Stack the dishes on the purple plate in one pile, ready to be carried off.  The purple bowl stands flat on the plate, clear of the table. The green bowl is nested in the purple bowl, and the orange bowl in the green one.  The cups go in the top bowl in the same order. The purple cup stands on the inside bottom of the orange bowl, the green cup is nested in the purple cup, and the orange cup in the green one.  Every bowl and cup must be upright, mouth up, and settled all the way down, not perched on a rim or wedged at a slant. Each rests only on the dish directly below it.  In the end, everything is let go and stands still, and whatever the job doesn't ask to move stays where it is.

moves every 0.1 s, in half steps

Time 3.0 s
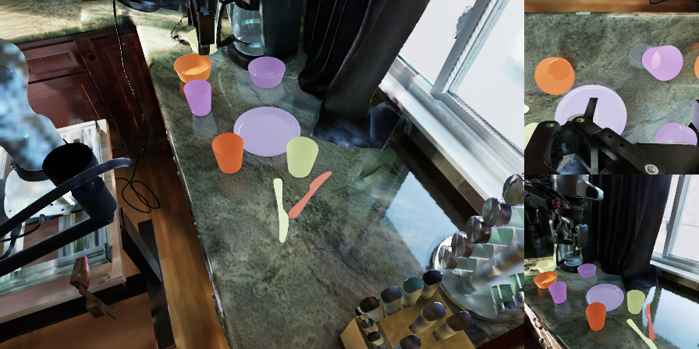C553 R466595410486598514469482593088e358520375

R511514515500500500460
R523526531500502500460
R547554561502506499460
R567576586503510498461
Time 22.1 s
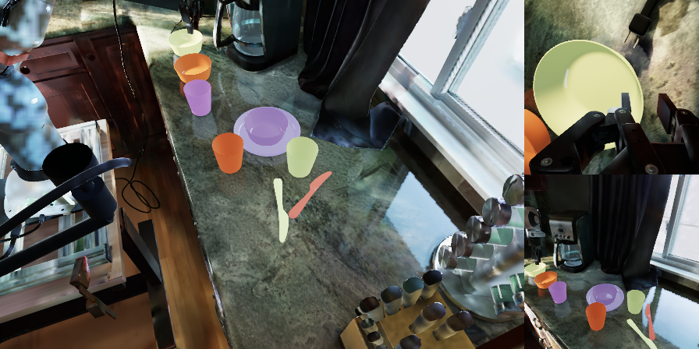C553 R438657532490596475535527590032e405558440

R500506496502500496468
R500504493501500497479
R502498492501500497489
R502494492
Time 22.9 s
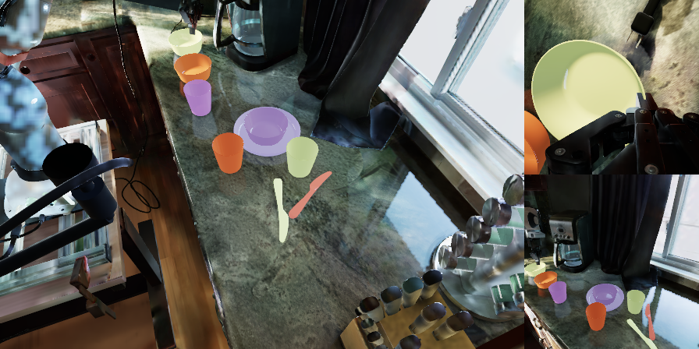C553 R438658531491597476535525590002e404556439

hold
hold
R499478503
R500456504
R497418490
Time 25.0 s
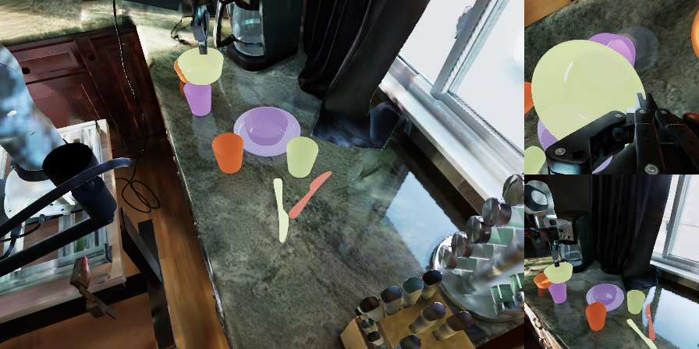C553 R462628451500596474503526596002e378521392

R615508396503468501498
R629514408503472501498
R639518417501474502498
R646530433501476502498
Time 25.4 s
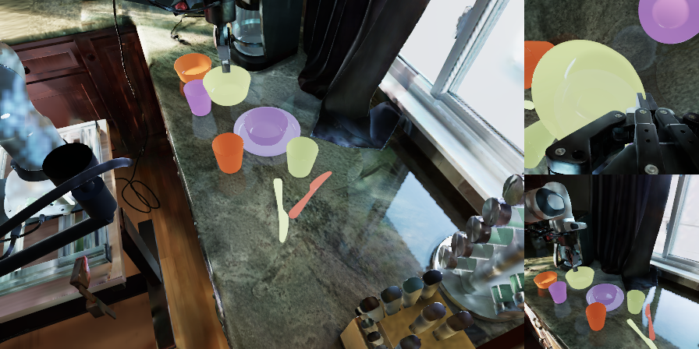C553 R478630433504597475493525597002e381521390

R654538447500480504498
R639550472500484504498
R623558488498488504498
R589544506498490504498
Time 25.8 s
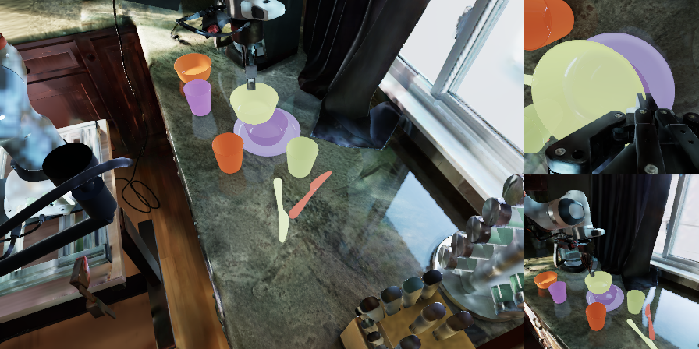C553 R493636425505597476489525596002e390523392

R562526515498490504498
R543508519499490503498
R535496517500492500498
R531492514500492500498
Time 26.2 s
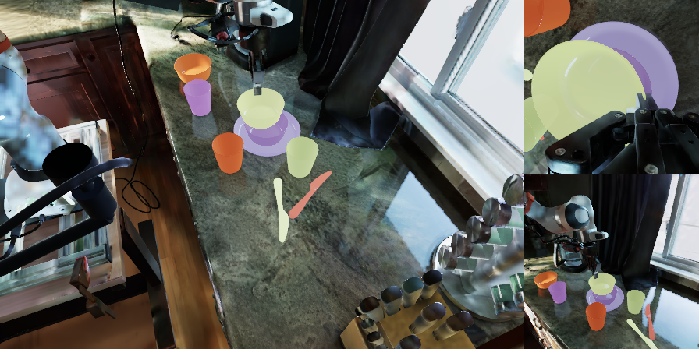C553 R497640425504597475488525596002e395525394

R530494515500492500498
R526496513498494501498
R519500510
R510500506
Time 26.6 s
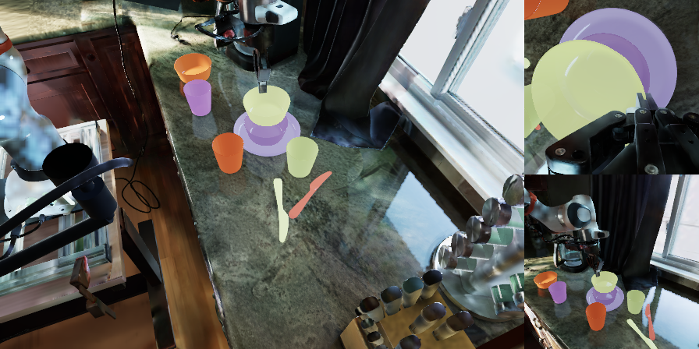C553 R500639427505597476485525596002e397526395

hold
R496496500
R493494500
R495496499
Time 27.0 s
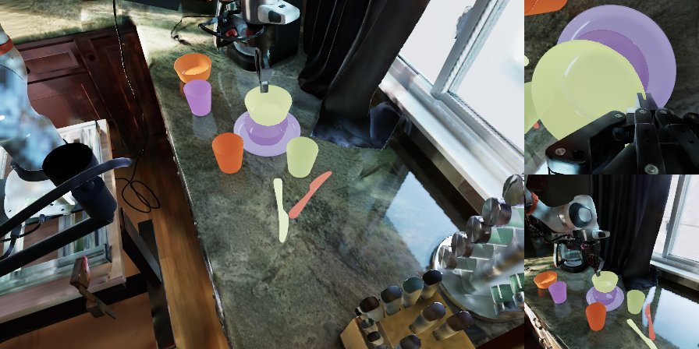C553 R501640427504597475485525596002e398527395

R495496499
R496498498
R496498498
R496498498
R496498498
R496498498
R496498498
R496498498
R496498498
R496498498
R496498498
R496500498
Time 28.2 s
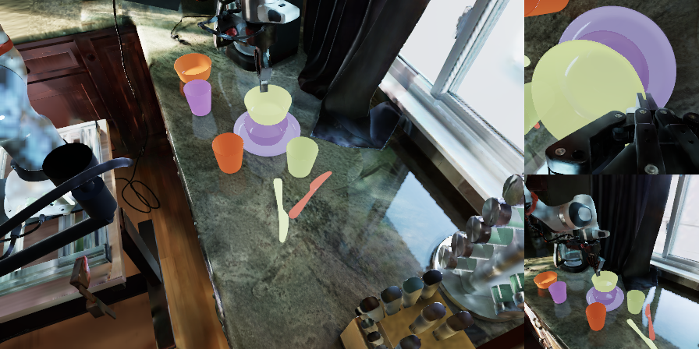C553 R501639427504597475485526595002e398527395

R496500498
R497502499
hold
hold
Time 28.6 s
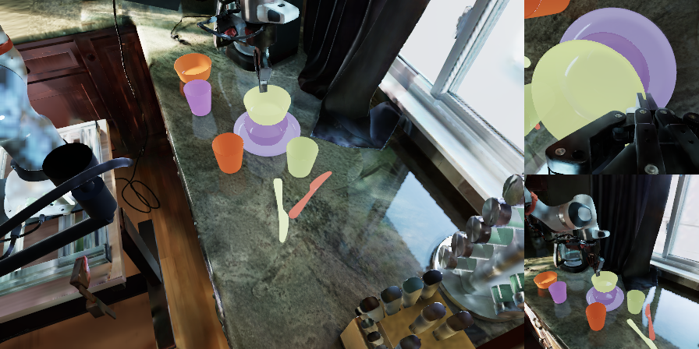C553 R500639427504597475485526595002e398527395

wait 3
R503514501
R503528501
R504548500501500502498
R510562501499500503498
R516568504
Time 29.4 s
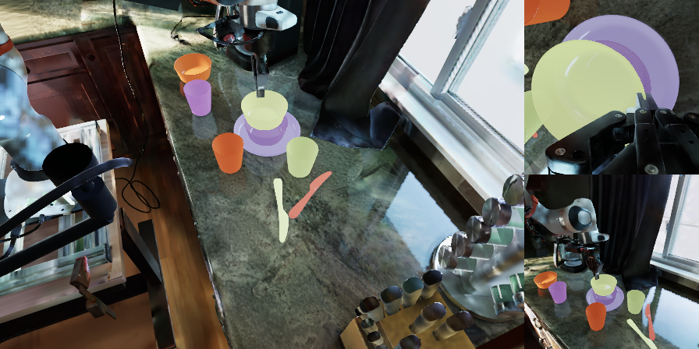C553 R498643426502596474484526595002e398527395

R520568507
R519558510
R518548508
R517532509
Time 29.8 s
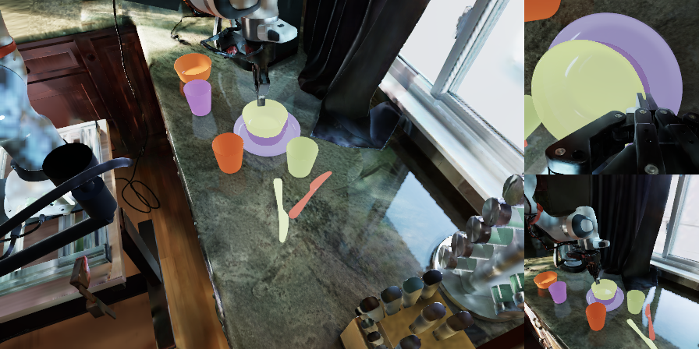C553 R499650426501596473484527595003e402529397

R517522509
R517516509
R517514509
R516514507
R516514507
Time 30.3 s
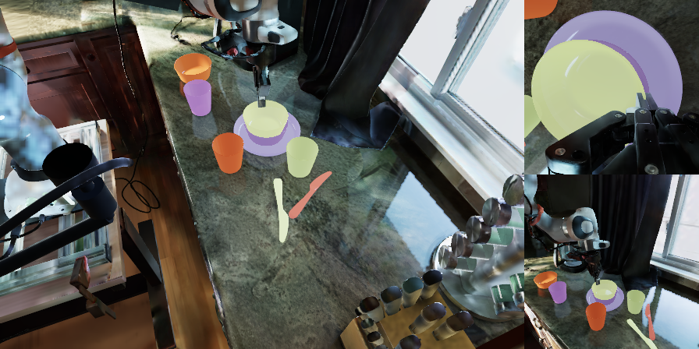C553 R499651426502596473484527595003e403529397

R513514506501500497533
R510510506502500499533
R507506505502500499530
R506502503500500500520
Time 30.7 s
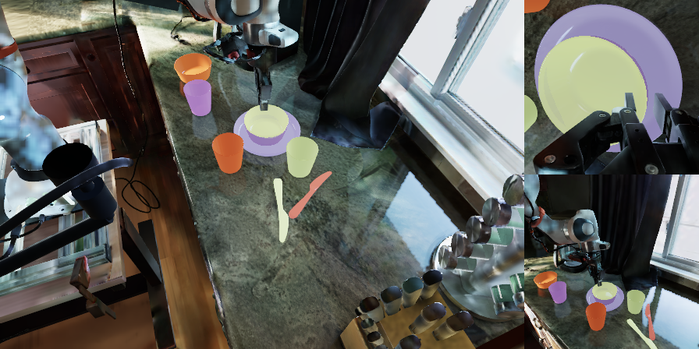C553 R500653427503597474484526595029e404530398

R504498502500500500511
R504498502
hold
hold
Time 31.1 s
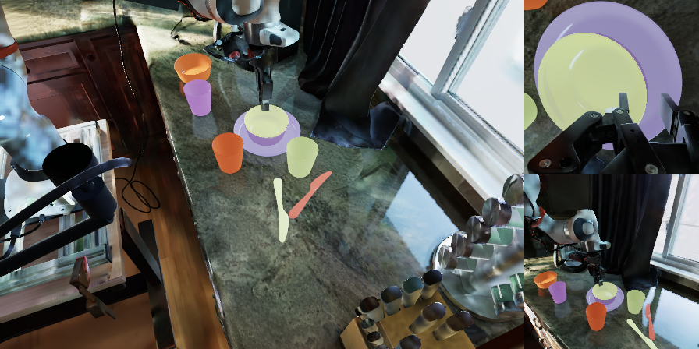C553 R501653427503597474484526595036e404530398

hold
hold
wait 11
R497480499
R496462500
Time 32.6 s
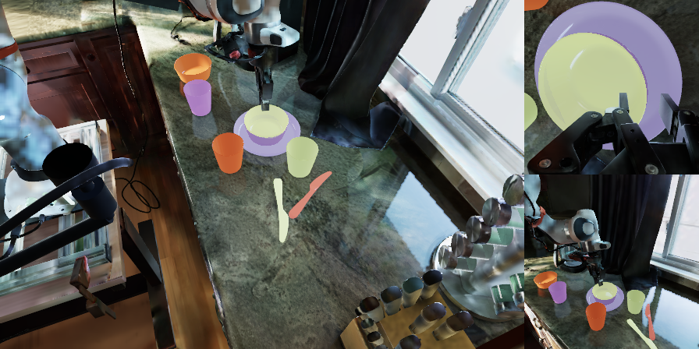C553 R501652427503596474484526595036e404530398

R472446512
R445434521
R402436543
R369440560504496500500
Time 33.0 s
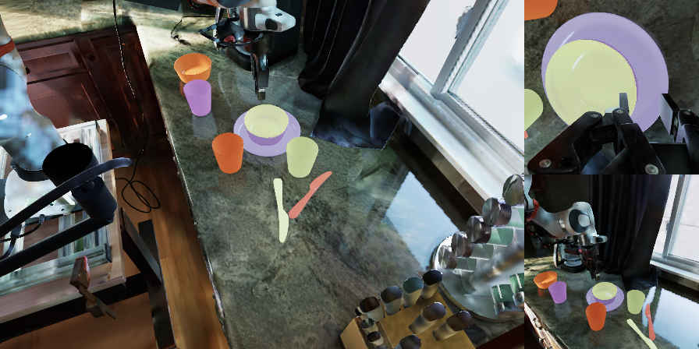C553 R498646430503596473484527595036e400528397

R343454576504494500500
R332464582503492498500
R335474587503492498500
R345482591503492498500
